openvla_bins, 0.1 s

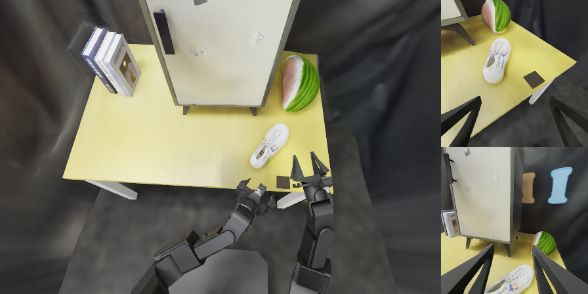R 267 32 716, -20 -96 20, 98 -19 7, 56. L 152 158 853, 51 -46 72, 80 55 -22, 99. Base. Camera 984, 0 -37 -93

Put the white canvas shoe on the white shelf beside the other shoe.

128 128 128 128 128 128 140 128 128 128 128 128 128 255 132 128 128
